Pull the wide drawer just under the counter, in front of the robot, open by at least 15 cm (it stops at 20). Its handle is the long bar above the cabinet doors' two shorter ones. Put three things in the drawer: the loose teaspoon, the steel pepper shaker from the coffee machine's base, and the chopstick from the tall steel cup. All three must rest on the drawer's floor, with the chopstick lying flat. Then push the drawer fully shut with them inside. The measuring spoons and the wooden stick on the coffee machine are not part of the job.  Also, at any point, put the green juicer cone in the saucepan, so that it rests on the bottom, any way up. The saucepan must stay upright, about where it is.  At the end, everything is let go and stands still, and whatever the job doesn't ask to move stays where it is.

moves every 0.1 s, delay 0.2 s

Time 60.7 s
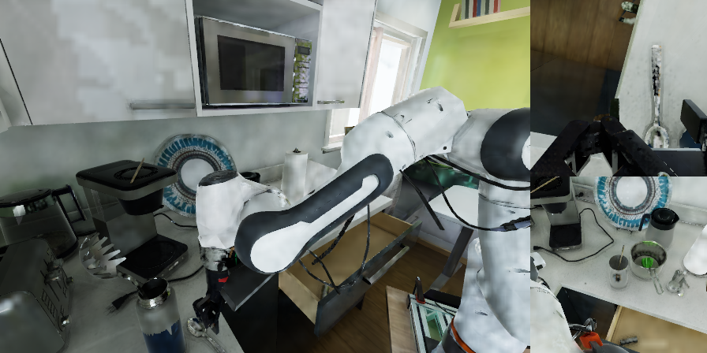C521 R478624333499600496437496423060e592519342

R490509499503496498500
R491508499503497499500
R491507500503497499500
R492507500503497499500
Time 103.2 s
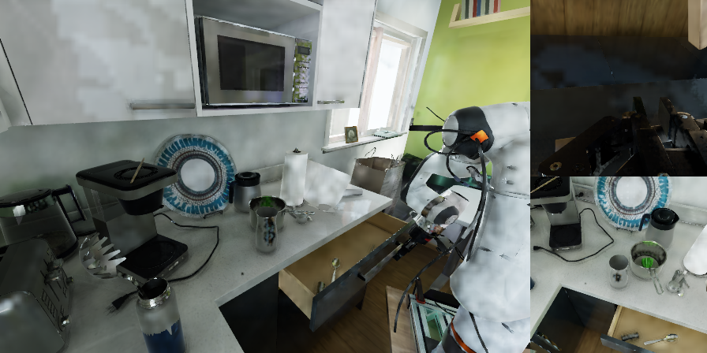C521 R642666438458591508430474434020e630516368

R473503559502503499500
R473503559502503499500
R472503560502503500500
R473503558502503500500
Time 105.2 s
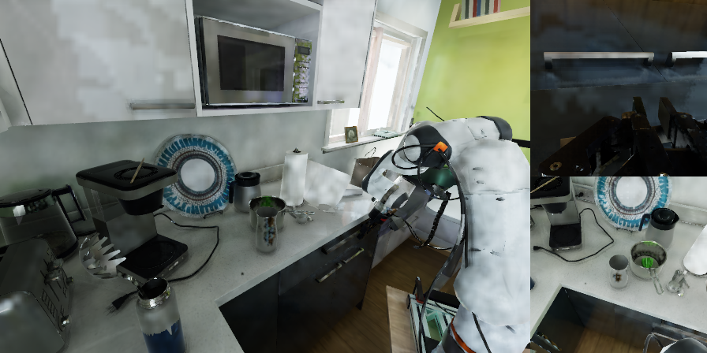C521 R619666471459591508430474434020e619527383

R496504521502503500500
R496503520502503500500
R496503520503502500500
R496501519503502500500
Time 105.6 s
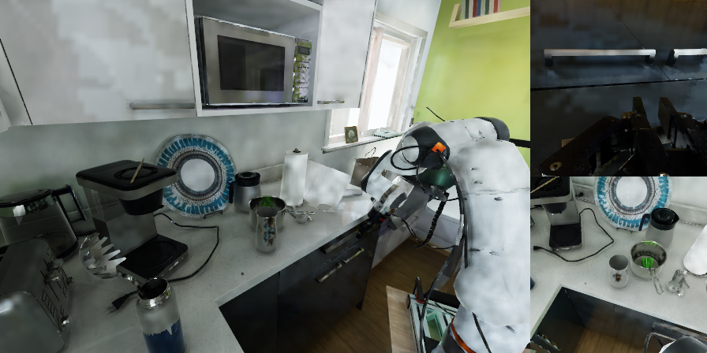C521 R618667472459591508429474435020e618527384

R496501519503502500500
R496500518503502500500
R496500518503502500500
R504495507503502500500
R513489496503502500500
R514488494503502500500
R517475488503502500540
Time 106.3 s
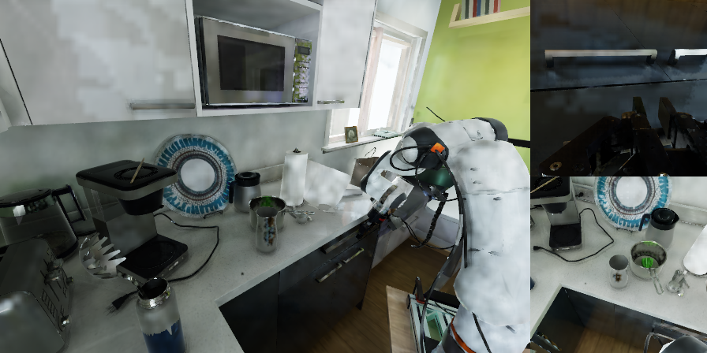C521 R619667472459591508429474435020e619527383

R517464481502501500540
R517454476502500500540
R516448473501500500540
R509460477500500501540
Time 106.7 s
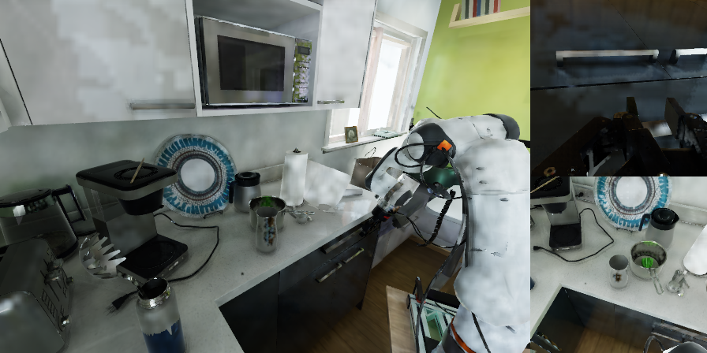C521 R624660470460591510428475435041e621523378

R504475482500501501537
R500490487500501500529
R500499490499500499519
R501503493499500498510
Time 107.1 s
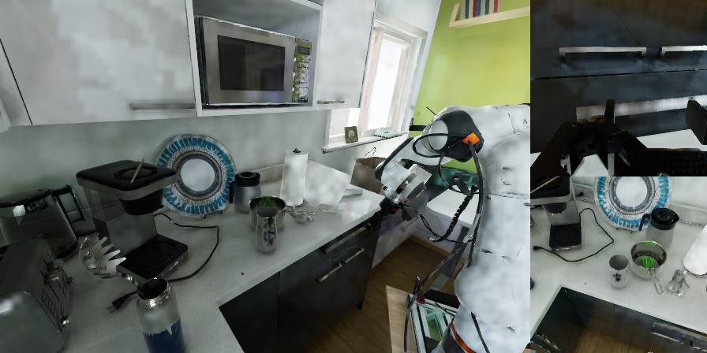C521 R626649466458590511428475435076e625518370

R502502495
R502501497
R503499499
R503499501
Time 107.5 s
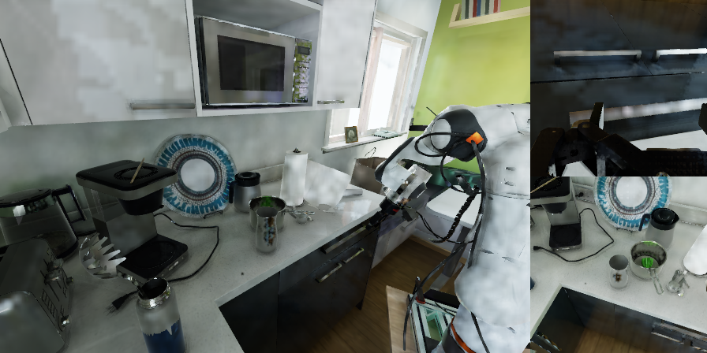C521 R626650464459591510429474435087e625517369

R502498501
hold
hold
hold
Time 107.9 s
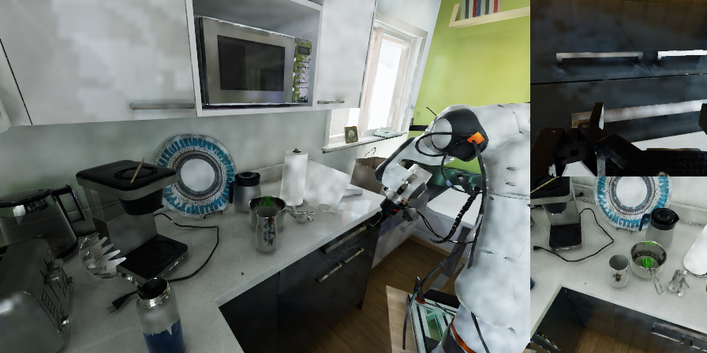C521 R626650464460591510428475435087e625517368

hold
hold
hold
hold
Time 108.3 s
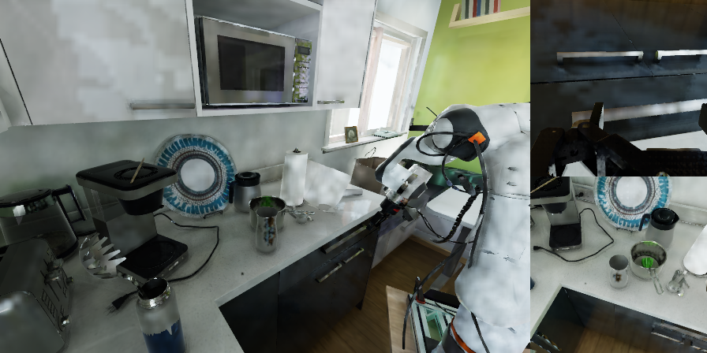C521 R626649464460591511428476435087e625517368

hold
hold
hold
hold
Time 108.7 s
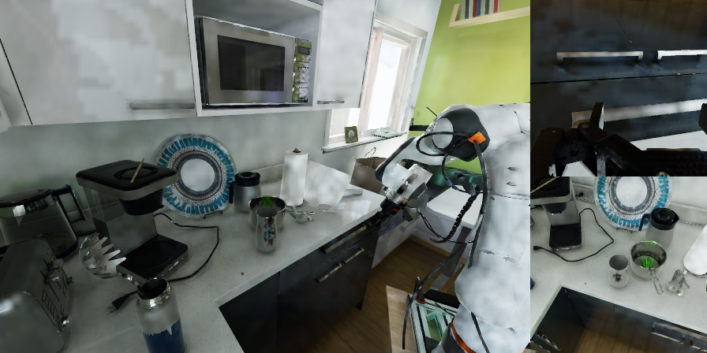C521 R626649464460591511428476435087e625517368

hold
hold
hold
hold
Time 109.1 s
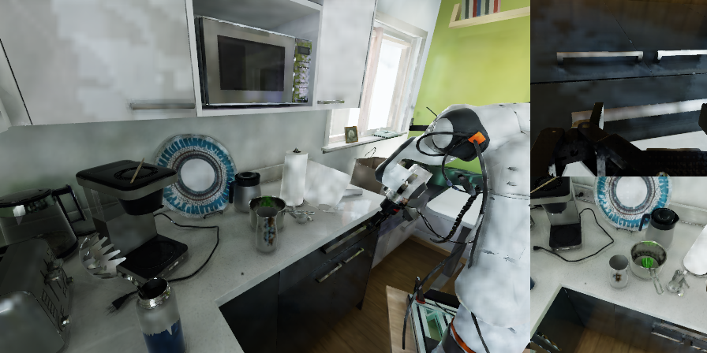C521 R626649464460591511428476435087e625517368

done
